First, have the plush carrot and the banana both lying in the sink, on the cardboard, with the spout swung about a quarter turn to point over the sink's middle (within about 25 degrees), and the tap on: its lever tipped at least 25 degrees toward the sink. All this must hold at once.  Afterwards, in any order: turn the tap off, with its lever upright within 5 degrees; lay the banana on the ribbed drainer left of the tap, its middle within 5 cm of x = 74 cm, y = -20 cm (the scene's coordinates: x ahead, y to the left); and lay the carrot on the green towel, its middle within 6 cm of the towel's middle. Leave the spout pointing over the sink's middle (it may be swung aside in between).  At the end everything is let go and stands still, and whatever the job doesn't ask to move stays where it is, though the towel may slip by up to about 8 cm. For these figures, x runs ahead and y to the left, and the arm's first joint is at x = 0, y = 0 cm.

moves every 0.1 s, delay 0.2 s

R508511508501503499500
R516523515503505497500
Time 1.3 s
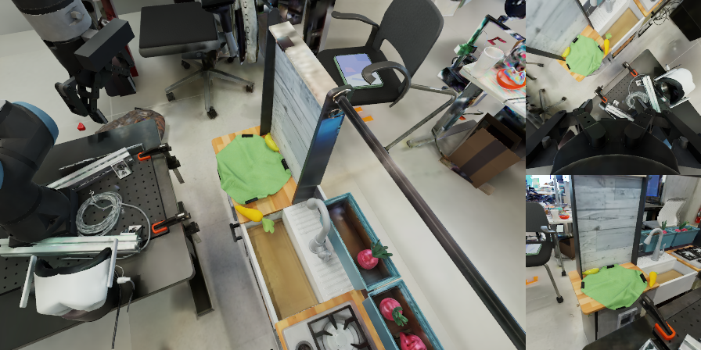C559 R430601348502600502463502407085

R528542528505509495493
R538558538507513493493
R545570546509515492488
R549578551510517491488
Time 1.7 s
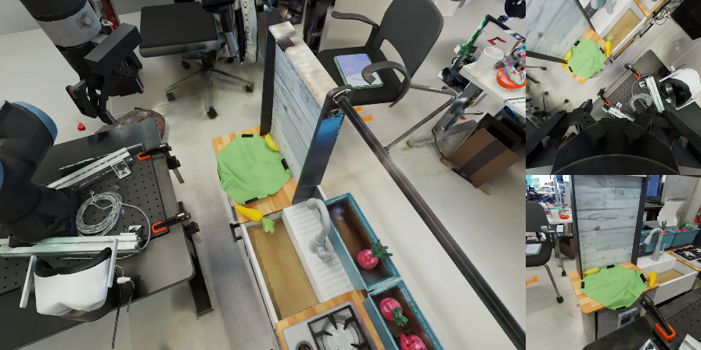C559 R434605350504600504459505409085

R551581554510518491487
R552583555510518491490
R552584556510519491488
R552584556510519491490
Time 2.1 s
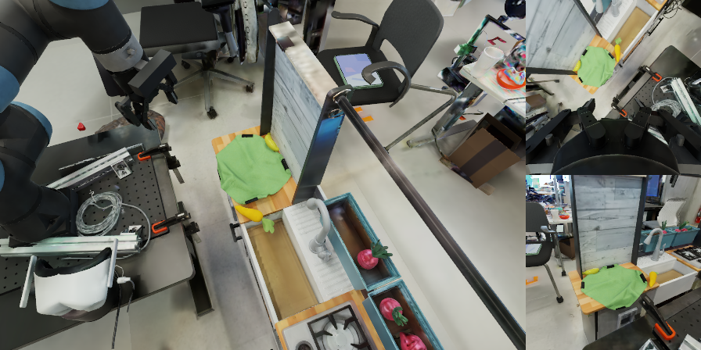C559 R445620360512599509450514415075

R552585556511519490488
R552585556511519490490
R551585556511518490488
R551585556511518490490
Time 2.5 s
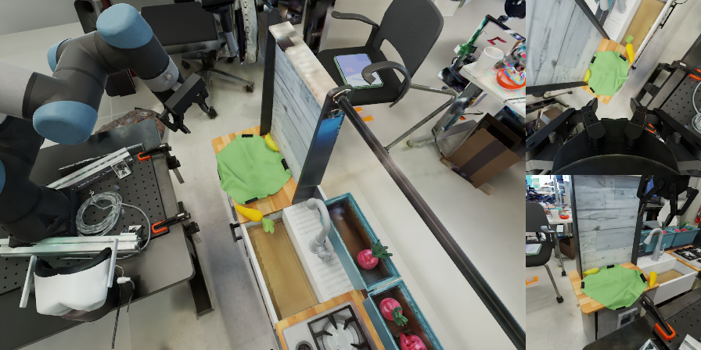C559 R460641375523596515437526427064

R551586556511518491488
R552585556510519490490
R552585555510519490488
R553585555510519490490
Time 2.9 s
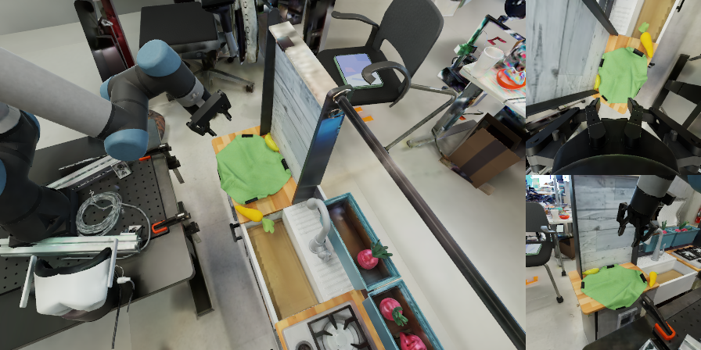C559 R472659386533593519431537438055

R552584554510519490489
R551583553510518491491
R544573547509516492491
R538564540508514493493
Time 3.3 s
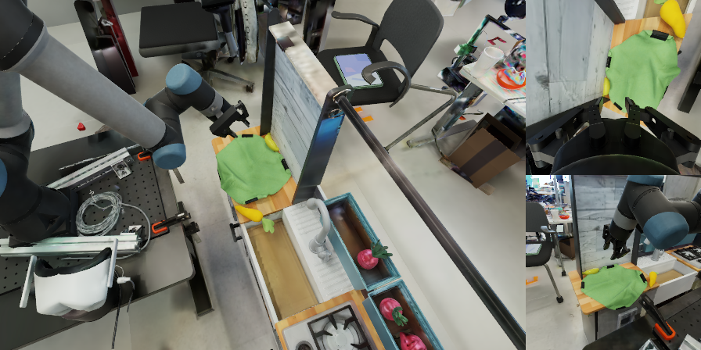C559 R487681401545587520425549455044

R526545528505509495500
R515529518503506497500
R507517510502503498500
R502509505
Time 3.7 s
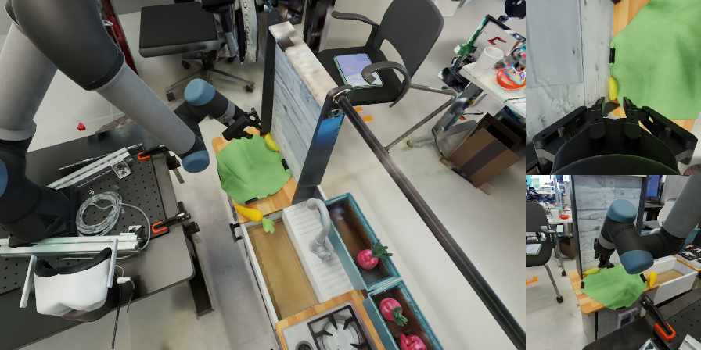C559 R497696411553583520424556467037

R500506502
R499504501
R499503501
hold
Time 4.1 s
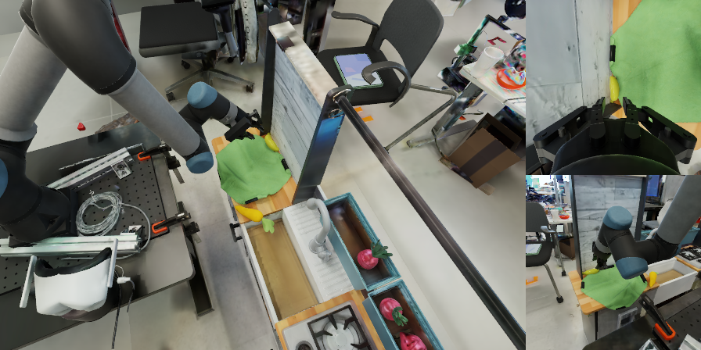C559 R499698412554582520424558470036

hold
hold
hold
hold
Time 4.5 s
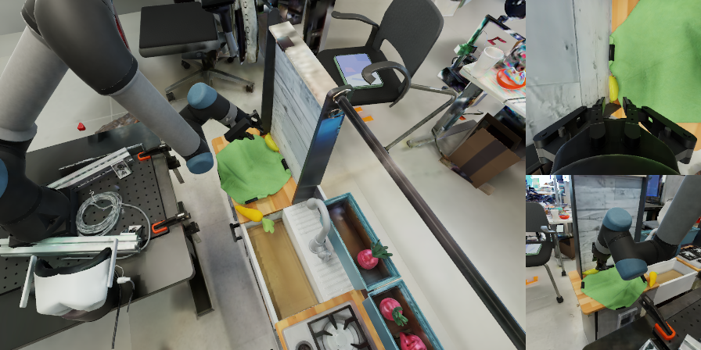C559 R498699413554582520424558470036

R507510502
R514521505
R522533508
R529543511
R529544511
R528543510
R522535508
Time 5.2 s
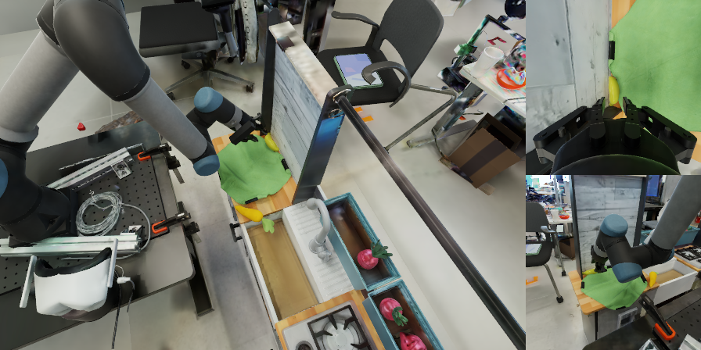C559 R503706414554582520424558470036

R517528506
R513522504
R511518503
R508512502
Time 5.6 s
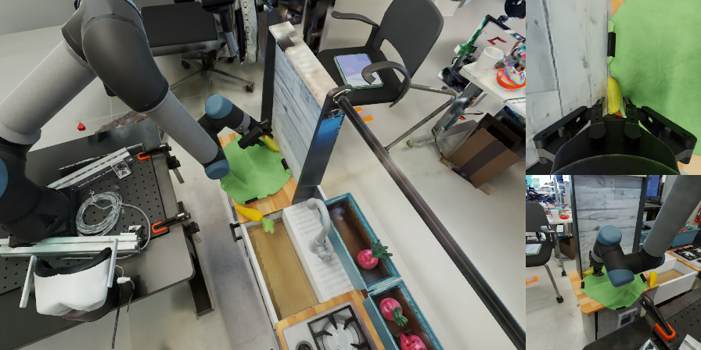C559 R509714417554582520424558470036

R505508501
R503505500500500501464
R501503500500500501464
R501502499500500501464
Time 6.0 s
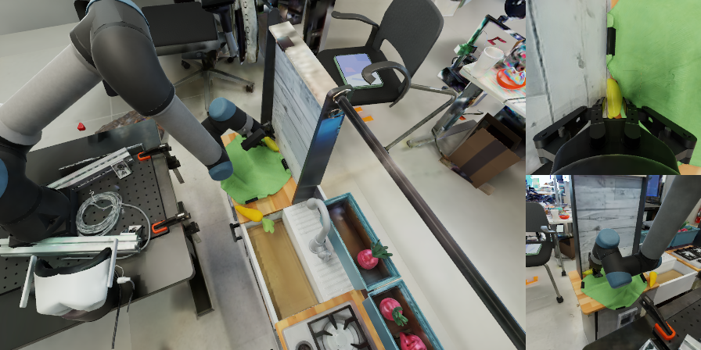C559 R511718417554582520424558470036

hold
R498498498500500500470
R500500500500500500471
R500500500500500500472
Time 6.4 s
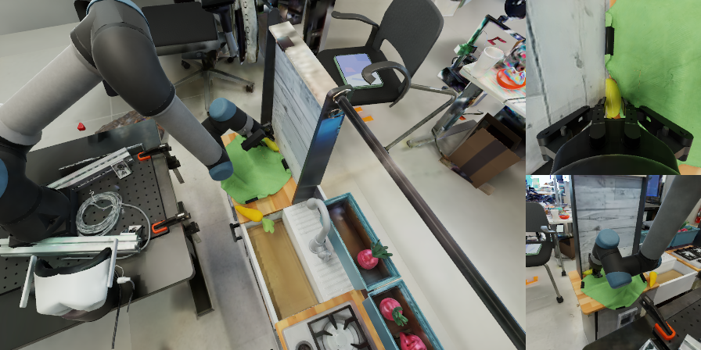C559 R510718417554582520424557470029

R500500500500500500472
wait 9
R493489497
R486479495
R479467486500502500490
R474458479500504501490
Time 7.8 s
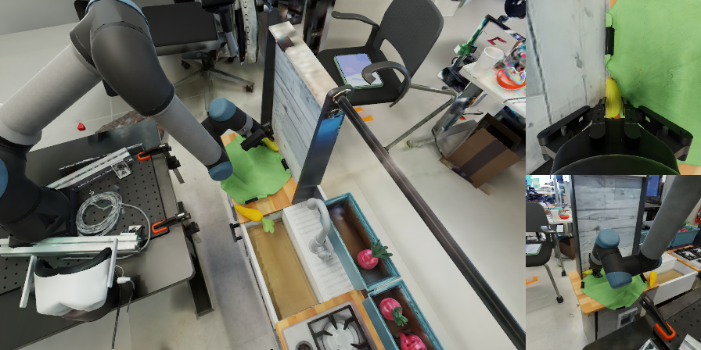C559 R510718417554582520424557470028

R473454459501512502490
R474453440502520504490
R477456420502528505490
R480460406503533507490
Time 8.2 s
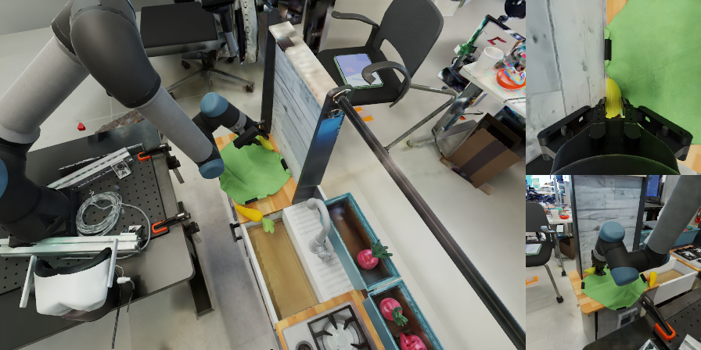C559 R505711414553583519423556471028

R487467396503537507490
R493473390503539508490
R504483387503540508490
R512491386503540508490
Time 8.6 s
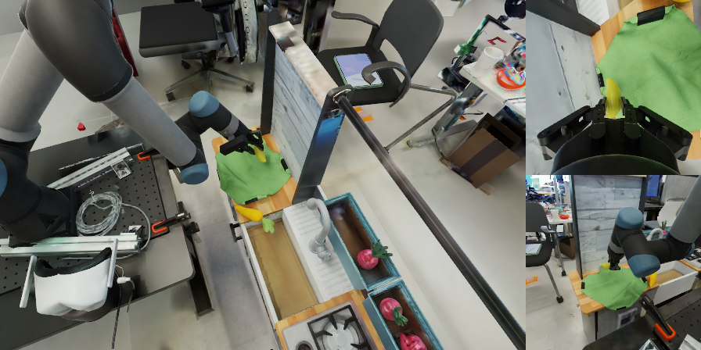C559 R499700392551585506415552494028

R521498387503539508490
R526503387503539508490
R530507387503538508490
R532508387503538508490
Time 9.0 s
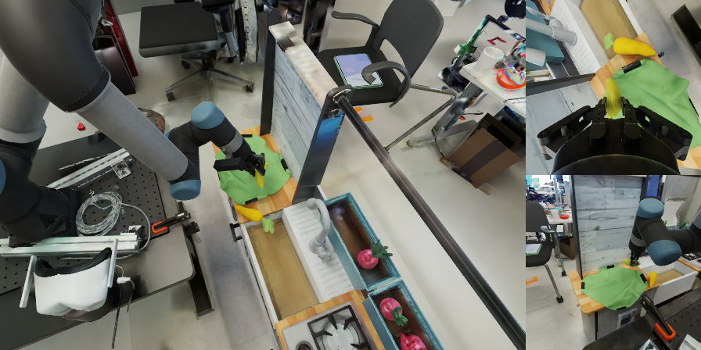C559 R501698365545589493414545524028

R534509388503538508490
R533510388503538508490
R533511388503538508490
R533512388502538508490
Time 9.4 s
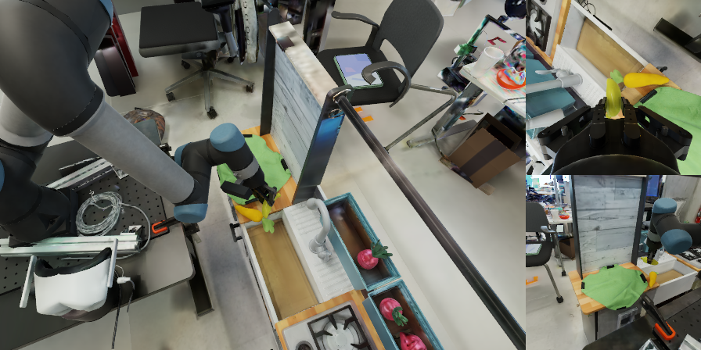C559 R508700339535592482423539551027

R533512388502538508490
R533512388502538508490
R531519395502536508490
R529526402503534507490
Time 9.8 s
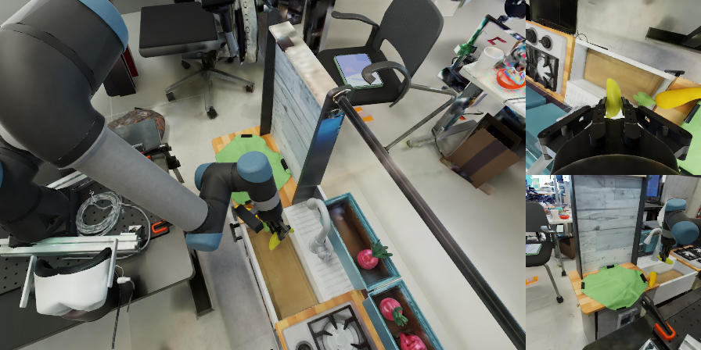C559 R515703316523594476437533571027

R523541422502527506490
R518554440502520504490
R512565461501513503490
R508573476500508502490
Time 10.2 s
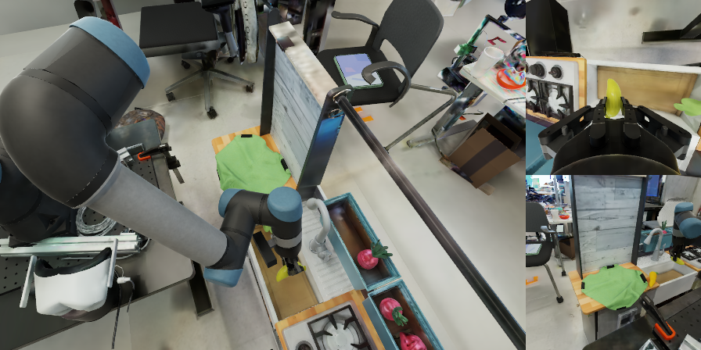C559 R523709290508596473460528588026

R505568486500504501490
R503560492
R502550495
R501542496
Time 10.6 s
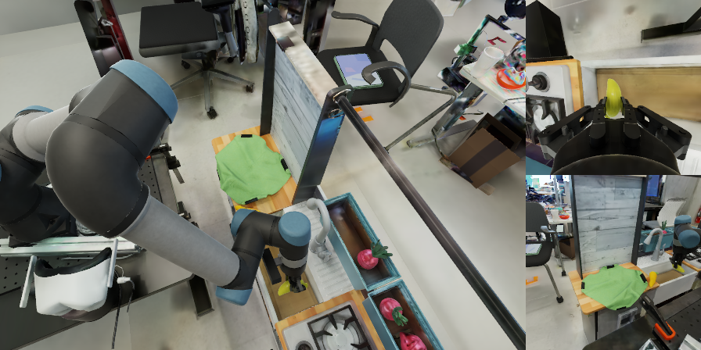C559 R525725283504596473467527591026

R501529497500501499520
R501518497500501499520
R501509497500501499520
R501504498500500500520
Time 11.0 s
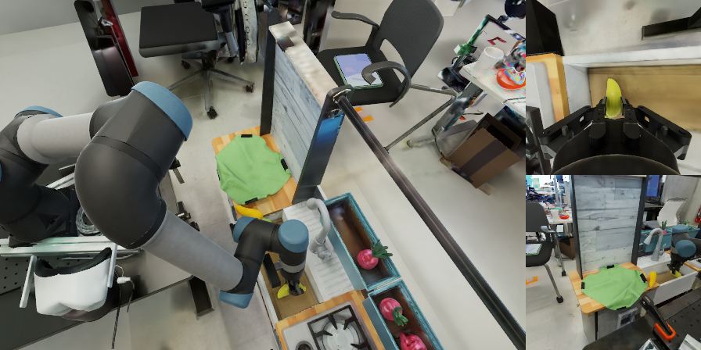C559 R525736283504596473467526591026

R500502498500500500519
R501501498500500500505
R500501498
hold
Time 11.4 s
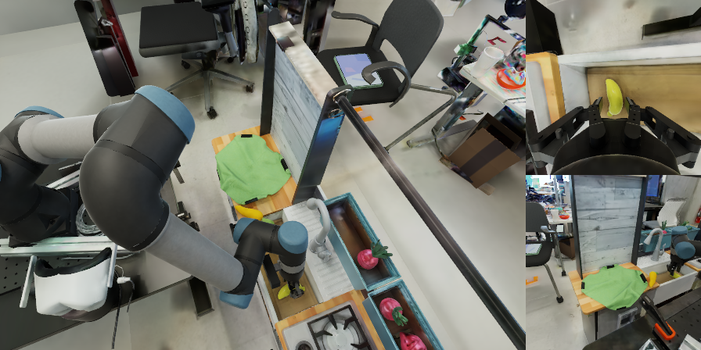C559 R525737283504596473468527591046

hold
hold
hold
R500483501
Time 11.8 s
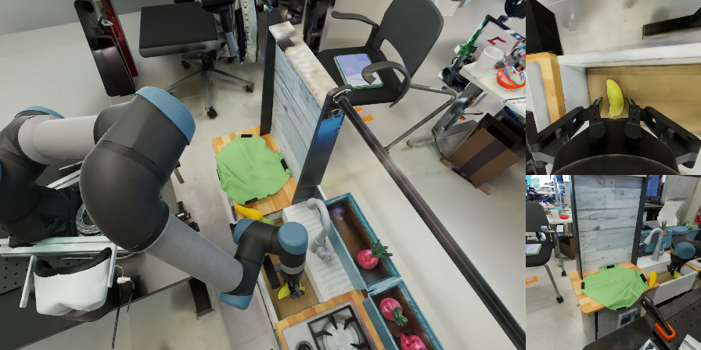C559 R525738282504596473468527591046

R499466503
R496440508500502500500
R493418512501503500500
R484413530503512499500
R476414547506521498500
R465430568509532497500
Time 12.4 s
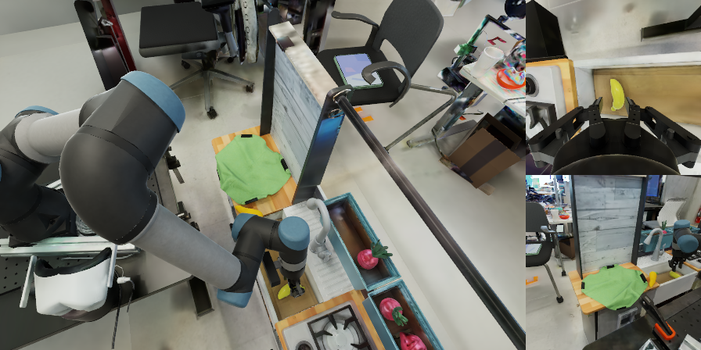C559 R524726283504596474469526591046

R457446584511542496500
R451460595513548495505
R448469602514552495505
R447474604514553495507
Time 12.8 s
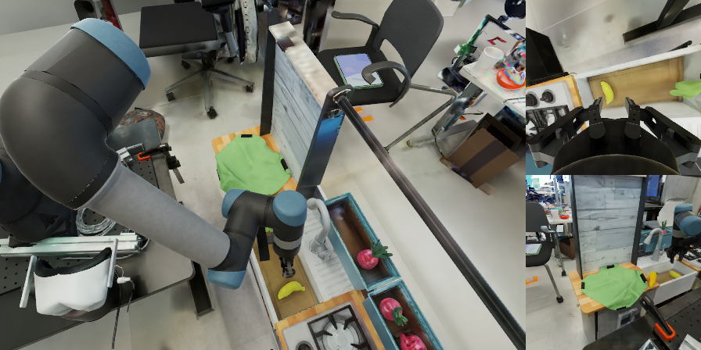C559 R519710294501598478487522597046

R447477605514554495507
R453480593513548496500
R458483581511542497500
R471487557508529498500
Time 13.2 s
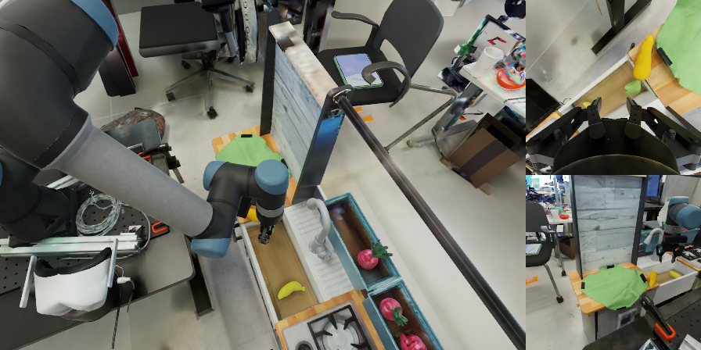C559 R506703321499600491535509593051

R481491537505518498500
R489494522503510499500
R494496512501505499500
R497497507
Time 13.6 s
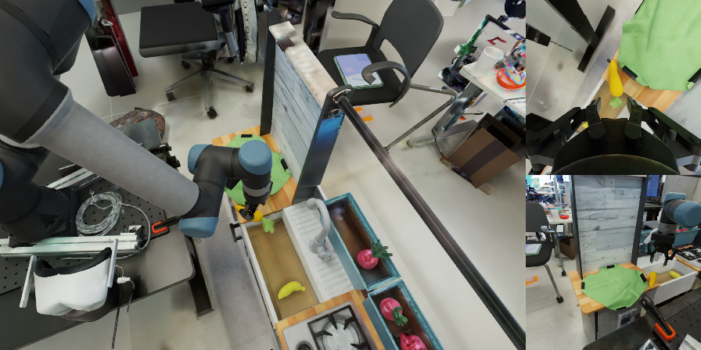C559 R498700336499600499560501580052

R498497504
R499497503
R500498502
hold
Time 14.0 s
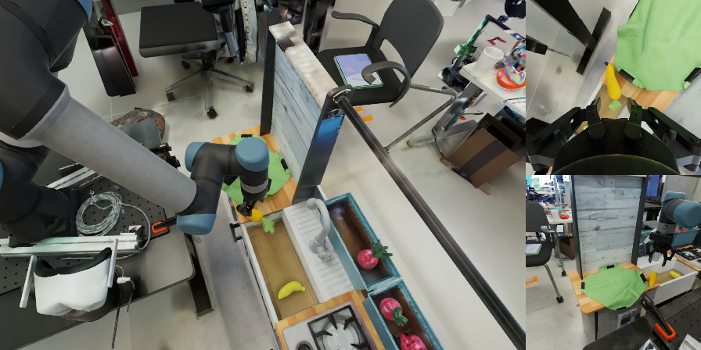C559 R497700338500600500562501578052

hold
hold
hold
hold
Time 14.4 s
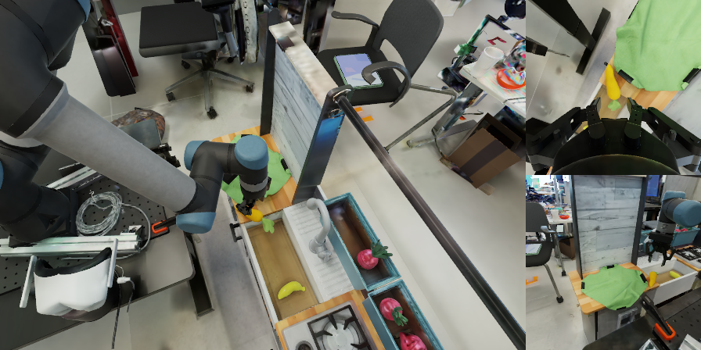C559 R497699338500600500562500578052

R500513499500496500500
R499526499500493500500
R498539500500491500500
R498549500500489500500
R498549500500492501500
R498547500500494501500
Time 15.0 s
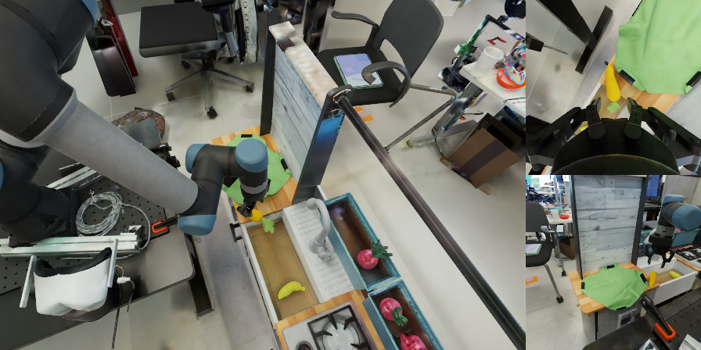C559 R497702338500600499559500580052

R499540500500497501500
R499534500
R499524500500499500460
R499515500500500500460
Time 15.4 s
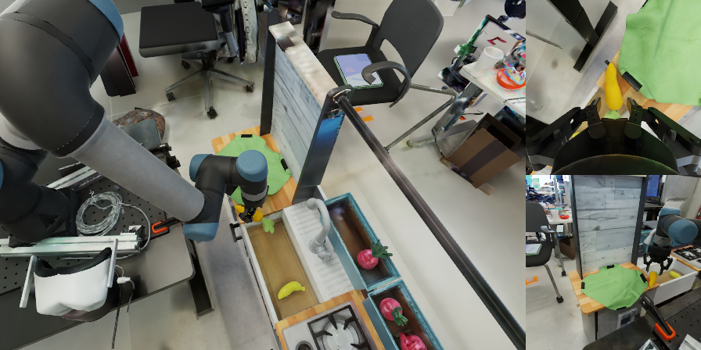C559 R496714338500600499554501584052

R499509500500500500460
R499504500
R500503500500500500460
R500502500500500500469
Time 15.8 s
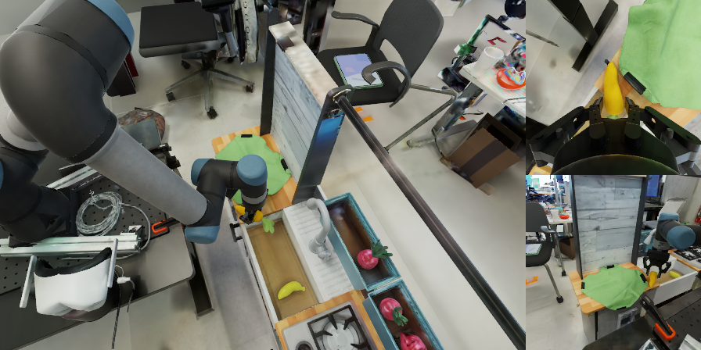C559 R496718338500600499553501585044

R499502500500500500471
R499502500500500500471
R499502500500500500471
R499502500
